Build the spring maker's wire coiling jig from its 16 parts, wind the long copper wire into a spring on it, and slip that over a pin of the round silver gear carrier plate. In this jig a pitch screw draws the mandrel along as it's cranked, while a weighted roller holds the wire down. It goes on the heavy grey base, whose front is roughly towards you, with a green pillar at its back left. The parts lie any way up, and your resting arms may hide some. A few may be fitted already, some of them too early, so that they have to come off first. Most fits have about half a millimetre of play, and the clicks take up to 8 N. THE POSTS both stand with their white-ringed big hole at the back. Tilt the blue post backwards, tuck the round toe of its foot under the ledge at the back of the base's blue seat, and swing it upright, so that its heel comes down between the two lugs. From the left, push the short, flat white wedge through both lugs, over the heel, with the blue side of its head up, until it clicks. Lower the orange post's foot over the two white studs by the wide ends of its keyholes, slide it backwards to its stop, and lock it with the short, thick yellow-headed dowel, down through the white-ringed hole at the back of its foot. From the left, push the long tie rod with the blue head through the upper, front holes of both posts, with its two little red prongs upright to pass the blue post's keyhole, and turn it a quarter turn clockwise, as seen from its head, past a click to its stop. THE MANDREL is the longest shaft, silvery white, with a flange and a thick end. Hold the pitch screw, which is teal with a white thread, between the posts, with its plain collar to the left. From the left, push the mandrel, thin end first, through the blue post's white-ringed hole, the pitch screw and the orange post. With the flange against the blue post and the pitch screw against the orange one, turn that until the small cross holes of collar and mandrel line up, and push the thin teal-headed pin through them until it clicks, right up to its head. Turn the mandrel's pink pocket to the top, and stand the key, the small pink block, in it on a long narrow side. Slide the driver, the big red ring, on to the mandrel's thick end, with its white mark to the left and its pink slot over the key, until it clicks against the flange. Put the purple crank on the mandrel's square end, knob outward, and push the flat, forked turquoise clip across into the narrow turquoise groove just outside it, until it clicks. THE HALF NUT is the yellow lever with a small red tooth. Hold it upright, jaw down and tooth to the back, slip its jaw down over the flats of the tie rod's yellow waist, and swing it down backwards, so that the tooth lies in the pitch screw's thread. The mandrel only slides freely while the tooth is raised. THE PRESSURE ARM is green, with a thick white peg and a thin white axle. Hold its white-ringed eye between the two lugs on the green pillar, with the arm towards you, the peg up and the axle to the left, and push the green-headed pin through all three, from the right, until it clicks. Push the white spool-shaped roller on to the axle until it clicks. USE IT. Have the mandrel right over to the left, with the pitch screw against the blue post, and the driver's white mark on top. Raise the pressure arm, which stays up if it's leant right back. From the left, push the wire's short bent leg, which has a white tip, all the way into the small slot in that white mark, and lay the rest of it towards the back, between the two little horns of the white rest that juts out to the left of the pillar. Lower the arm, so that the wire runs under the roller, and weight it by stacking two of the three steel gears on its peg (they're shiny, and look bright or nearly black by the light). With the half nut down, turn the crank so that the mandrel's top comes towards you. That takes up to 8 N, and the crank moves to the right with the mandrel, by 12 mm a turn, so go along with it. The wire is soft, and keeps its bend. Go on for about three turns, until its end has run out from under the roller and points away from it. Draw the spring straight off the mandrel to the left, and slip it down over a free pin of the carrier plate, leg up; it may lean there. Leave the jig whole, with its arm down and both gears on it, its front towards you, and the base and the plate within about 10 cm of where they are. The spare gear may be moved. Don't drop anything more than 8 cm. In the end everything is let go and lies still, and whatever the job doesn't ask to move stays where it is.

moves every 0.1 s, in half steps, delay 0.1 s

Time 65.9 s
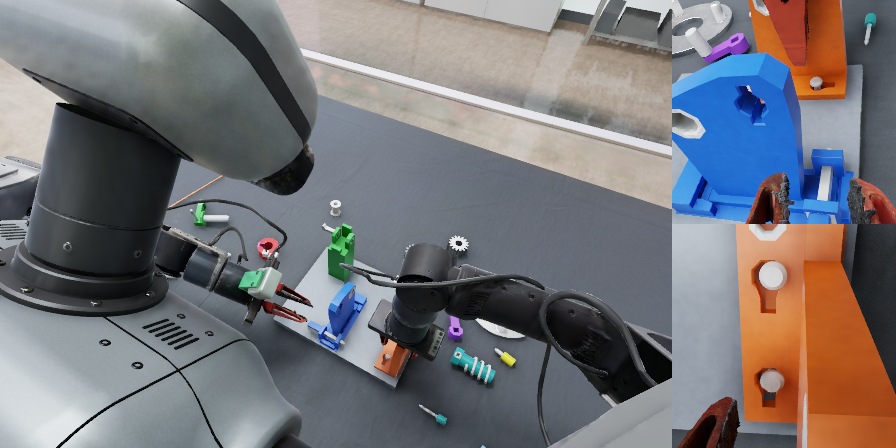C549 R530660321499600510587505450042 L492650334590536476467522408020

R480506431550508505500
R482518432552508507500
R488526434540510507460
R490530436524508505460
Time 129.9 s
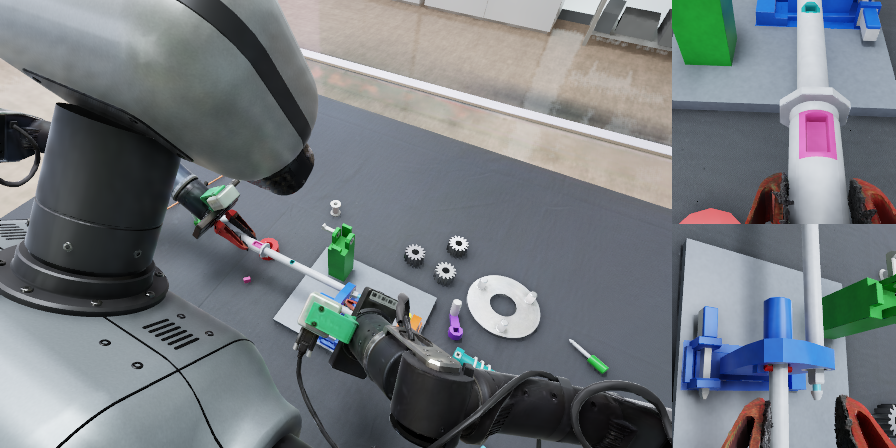C549 R508630323470565570544444570020 L463651371575550456450497413020

L514500486
L508502488
L506502490
L504502490
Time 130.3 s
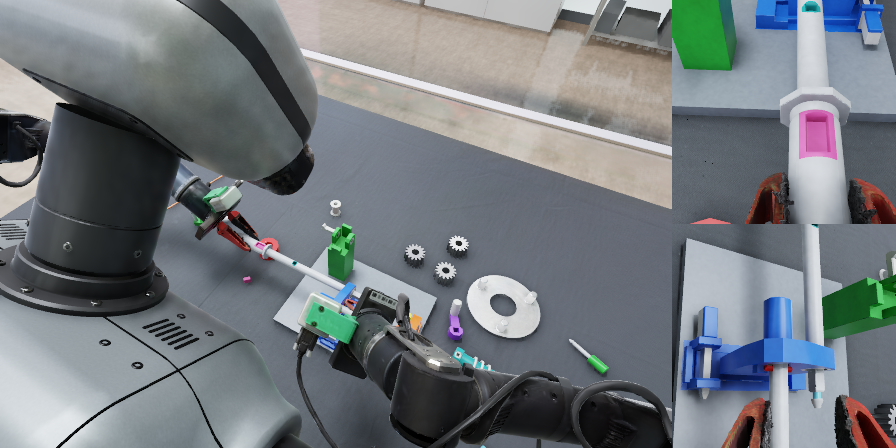C549 R508630323470565570544444570020 L464651370575550456450498413020

L504502490
L504500492
L502498494
L502500494
L500500496
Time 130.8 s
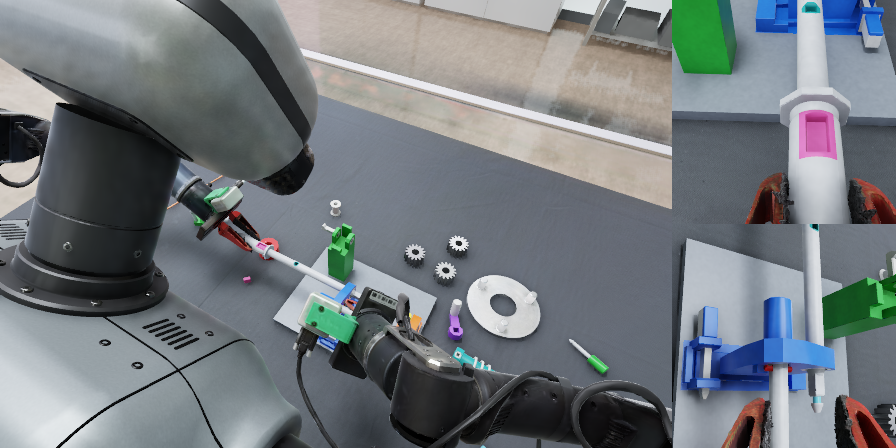C549 R508630323470565570544444570020 L465651370575549456450498413020

L500500496
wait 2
R516502498496502500525
R534504499492502500525
R572502498486504500516
R602500499480506498500
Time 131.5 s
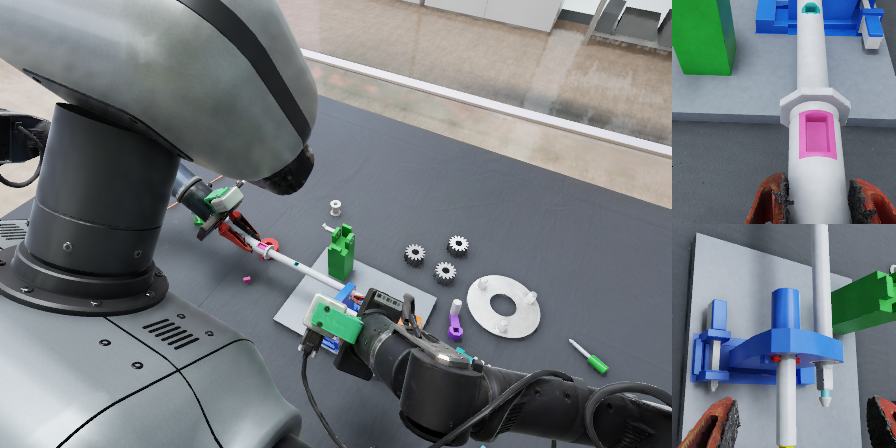C549 R510631322467567566544449574043 L465651370575549456450498413020

R642498500472512493500
R660496502468516495500
R670500502464518495500
R668508500460518497500
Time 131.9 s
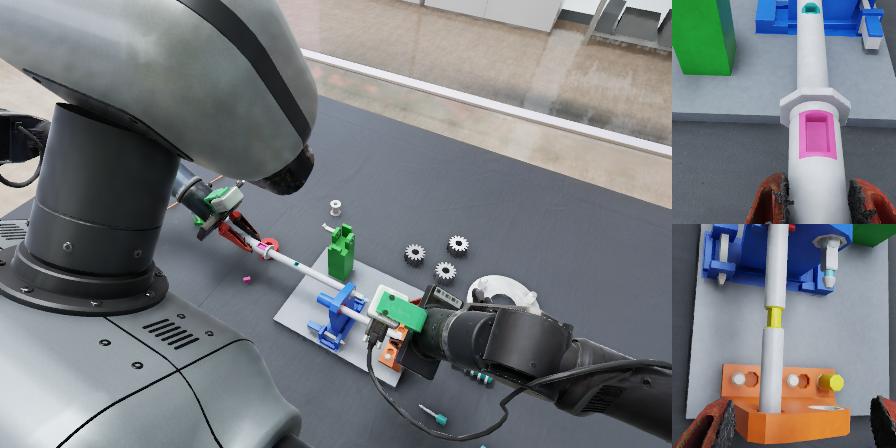C549 R532634319469581549546467583045 L465651370575549456450498413020

R648528500456518499500
R630544499456514501500
R596564496458510501500
R570574500462508501500
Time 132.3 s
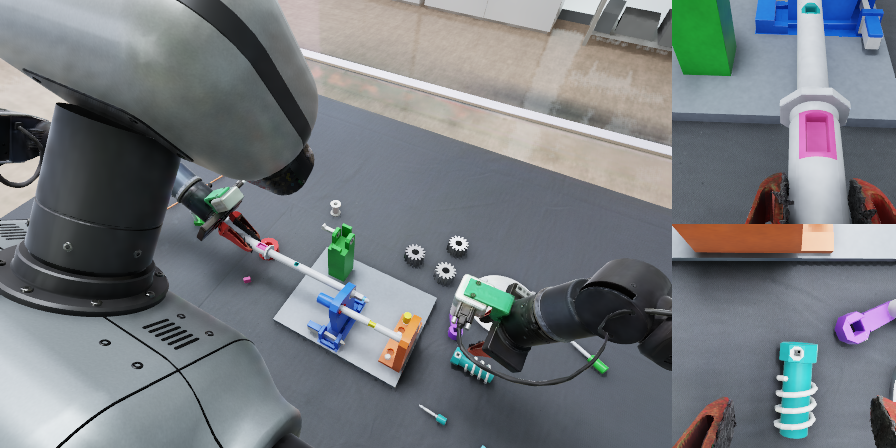C549 R561640318473593526554492584045 L465651370575549456450498413020

R534582499468504501500
R514584502476502501500
R494566500484500502500
R486550498488500502500
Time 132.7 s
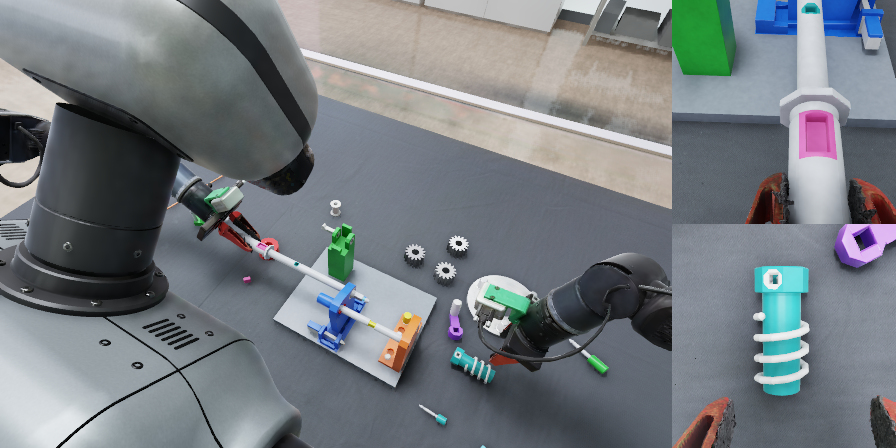C549 R570652318474596511558506581045 L465651370575549456450498413020

R488528498494498502500
R492514498
R494506498
R494504498
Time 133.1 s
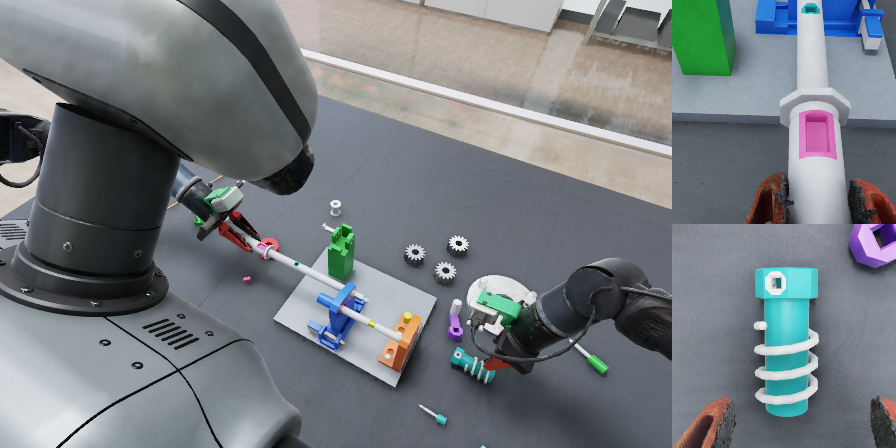C549 R569658318474596507558510581045 L465651370575549456450498413020

R494504498
R494504498
R496504500
R496502500
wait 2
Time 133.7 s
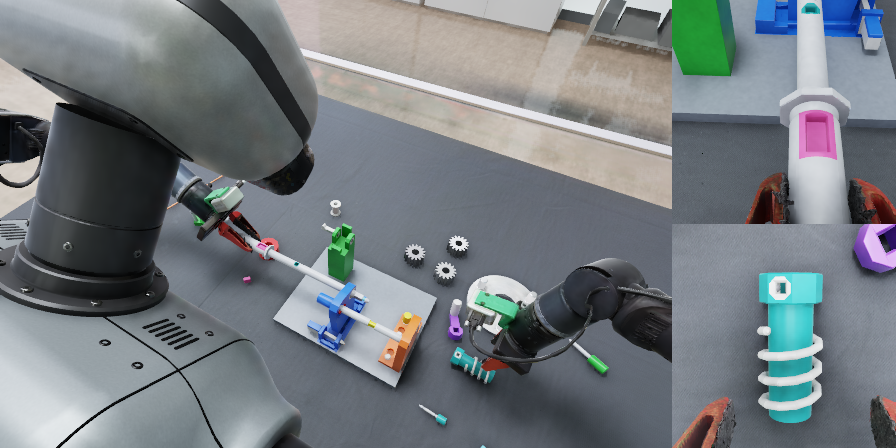C549 R568658318473596506558511581045 L465651370575549456450498413020

hold
R496512502
R492522504502496500500
R484540502502494502500
R482552502
R482550500
